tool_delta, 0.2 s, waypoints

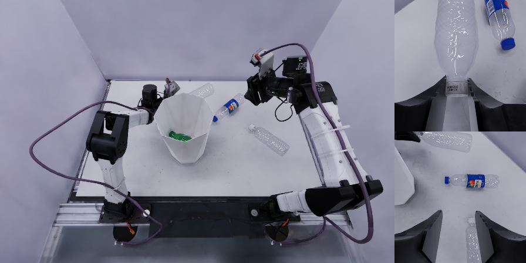R 195 511 476, -50 53 68, 75 -13 65, 48. L -80 742 607, 79 31 54, 58 -7 -81, 28. Camera 854, 0 86 51, 100 0 0

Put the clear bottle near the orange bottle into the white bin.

R500500500500500500501 L505495497499501502472
